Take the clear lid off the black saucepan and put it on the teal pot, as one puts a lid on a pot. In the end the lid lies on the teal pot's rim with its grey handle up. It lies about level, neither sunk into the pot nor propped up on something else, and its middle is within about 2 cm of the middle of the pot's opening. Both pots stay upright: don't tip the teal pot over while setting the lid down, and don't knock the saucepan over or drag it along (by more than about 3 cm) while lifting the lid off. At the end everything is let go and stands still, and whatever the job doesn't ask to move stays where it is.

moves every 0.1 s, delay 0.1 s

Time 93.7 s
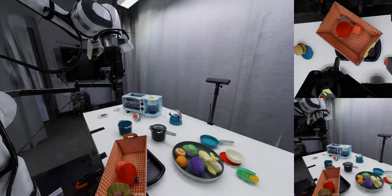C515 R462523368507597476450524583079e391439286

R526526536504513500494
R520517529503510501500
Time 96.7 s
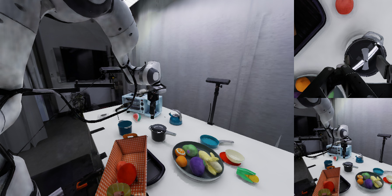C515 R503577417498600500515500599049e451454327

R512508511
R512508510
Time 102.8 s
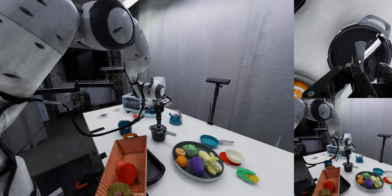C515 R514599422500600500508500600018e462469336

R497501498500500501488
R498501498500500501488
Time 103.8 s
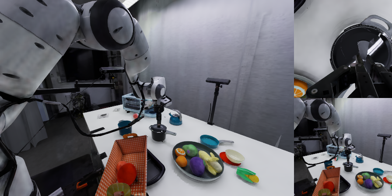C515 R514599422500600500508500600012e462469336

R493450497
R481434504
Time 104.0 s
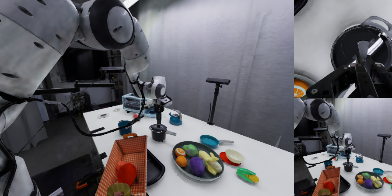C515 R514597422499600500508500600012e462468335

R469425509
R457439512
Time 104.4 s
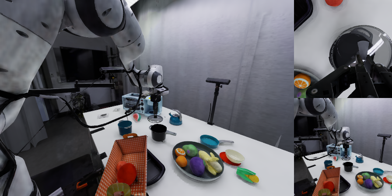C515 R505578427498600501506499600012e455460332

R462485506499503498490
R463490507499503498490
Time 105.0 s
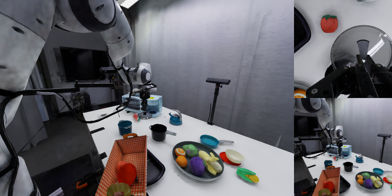C515 R486578434497600499506501600012e449458335

R463488511501503497490
R459489513501503497490
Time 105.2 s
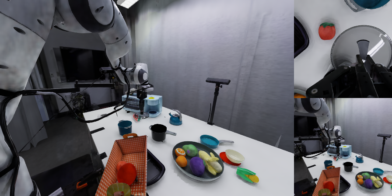C515 R483578435497600499506501600012e448458335

R466489510501503497490
R466492511501503497490
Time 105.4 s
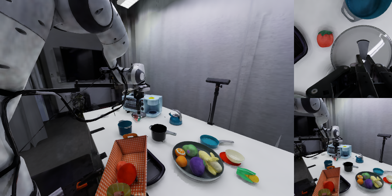C515 R477578438497600499506501600012e446458336

R465494512501503497490
R461496514501503496490
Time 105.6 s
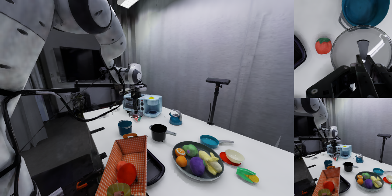C515 R471578439497600499506502600012e445458338

R469496512501503496490
R470502513502502496490
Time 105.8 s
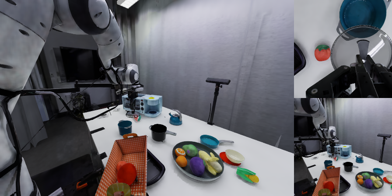C515 R464578442496600498507502600012e443458339

R474506513502502496490
R476509513502502496490
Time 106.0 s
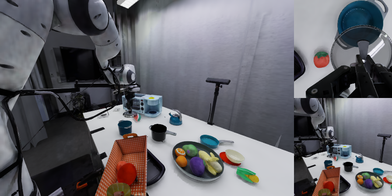C515 R460579443496600498507502600012e442458340

R479511514502502496490
R486508512502502496490
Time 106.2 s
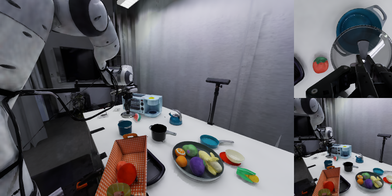C515 R456580444497600498507502600012e441458341

R491508511502502496490
R495507510502502496490
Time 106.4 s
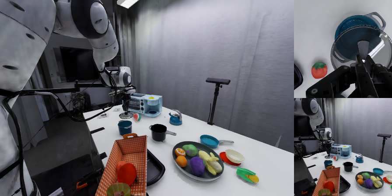C515 R453582445496600498507502600012e440459342

R497507510502502496490
R498506510502502496490
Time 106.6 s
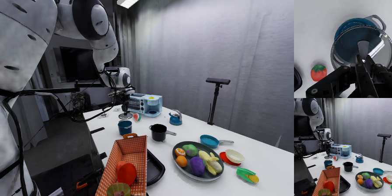C515 R451584445496600498507502600012e440460343

R498506511502502496490
R498505511502502496490
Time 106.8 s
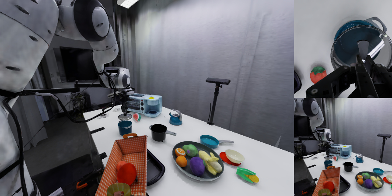C515 R450585445496600498507502600012e440460344

R498505511502502496490
R499504512502502495490
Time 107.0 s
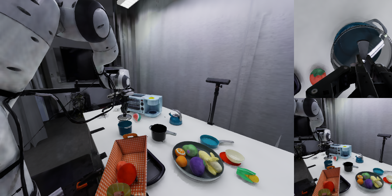C515 R449587446496600498507502600012e440461344

R501501511502502495490
R503499511502502495490
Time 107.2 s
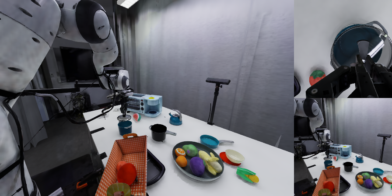C515 R448587446496600498507502600012e440461345

R505498511502501496490
R506497511502501496490
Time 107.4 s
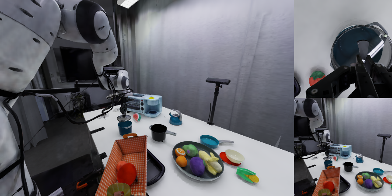C515 R448588446496600498507503600012e440461345

R506497511502502496490
R506497511502501496490
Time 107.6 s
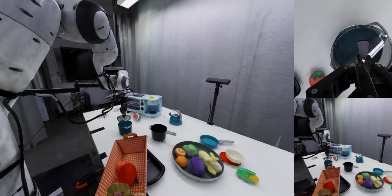C515 R448588446497600498507502600012e440461345

R504497509502501497490
R502499507
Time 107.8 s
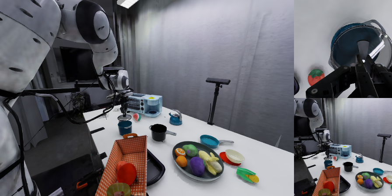C515 R449587447498600499508501600012e440461345

R501500504
hold
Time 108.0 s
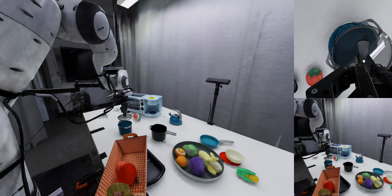C515 R449587448500600500508500600012e440462346

hold
hold
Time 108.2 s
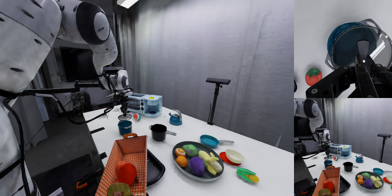C515 R449587449500600500508500600012e440462346

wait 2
R499505496
R498511493
R497517490
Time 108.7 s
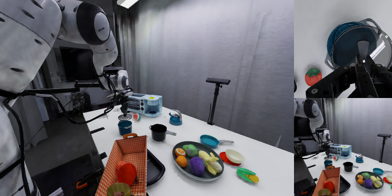C515 R449588449500600500508500600012e440462346

R497520488
R497520488
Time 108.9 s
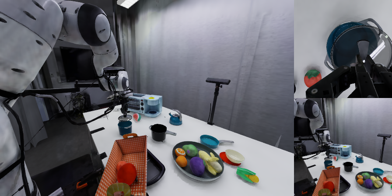C515 R449590448499600500508500600012e440463347

R497517489
R497513490
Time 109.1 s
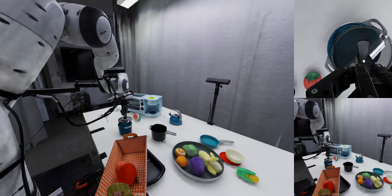C515 R449593448499600500508500600012e441464347

R497510491
R497508492
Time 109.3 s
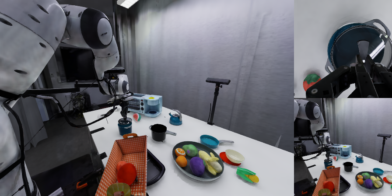C515 R449595447499600500508500600012e441465348

R498508492
R498509493
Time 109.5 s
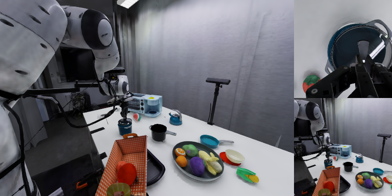C515 R449596447499600500508500600012e441465348

R498507493
R498505493
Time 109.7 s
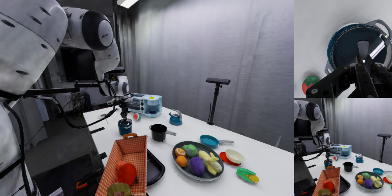C515 R449597447499600500508500600012e441466349

R498502493
R498501493
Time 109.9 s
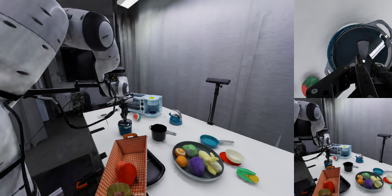C515 R449598447499600500508500600012e441466349

R498500494
R499499494
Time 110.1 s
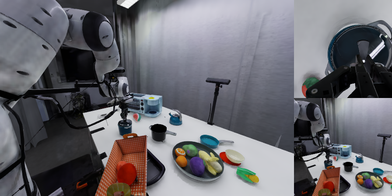C515 R449599446499600500508500600012e441466349

R500497496
R501496497
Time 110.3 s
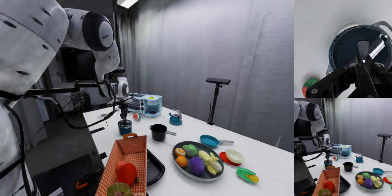C515 R448600446499600500508500600012e441466349

R501495497
R501495498
R500496498
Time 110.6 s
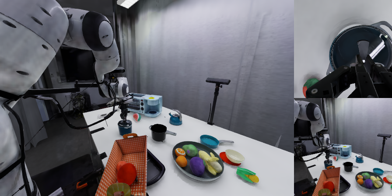C515 R448599446499600500508500600012e441466349

R500497498
hold
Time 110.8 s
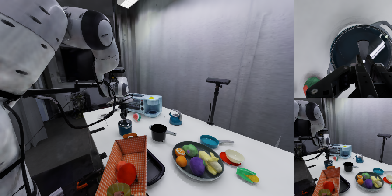C515 R449598445500600500508500600012e441465348

hold
hold
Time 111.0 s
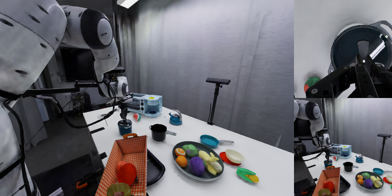C515 R449598445500600500508500600012e441465348

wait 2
R500502501
R500503501
R500505501
R500506502
R499506502500500500528
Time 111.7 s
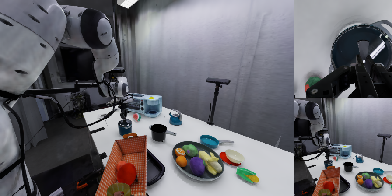C515 R449598445500600500508500600012e441465348

R499505503500500500528
R499505503500500500528
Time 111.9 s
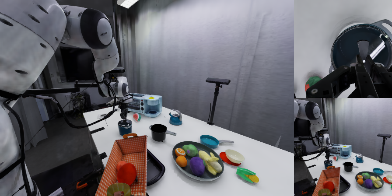C515 R449598445500600499508501600021e441465348

R499505503500500500519
R500505503500500500507
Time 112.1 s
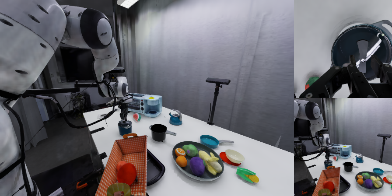C515 R449598445500600499508501600040e441465348

R500504503
R500504503
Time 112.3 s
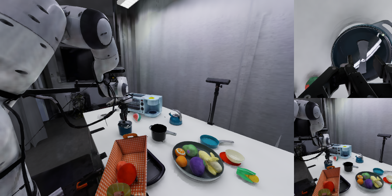C515 R449599445500600499508501600040e441465348

R500504503
R500503504
R500502504
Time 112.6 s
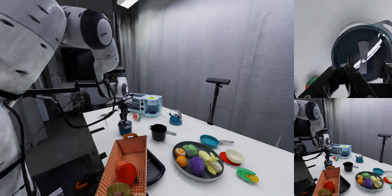C515 R449599444500600499508501600040e441465349

R500501504
R501500504
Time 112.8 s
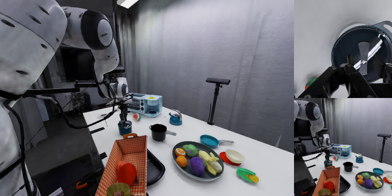C515 R448600444500600499508501600040e441465349

R501493504
R501487503
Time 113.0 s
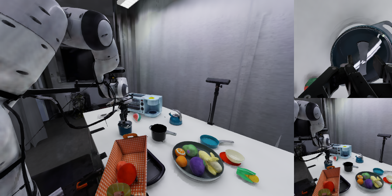C515 R449600445500600500508500600040e441466349

R500475501500500500520
R499464498499500501520
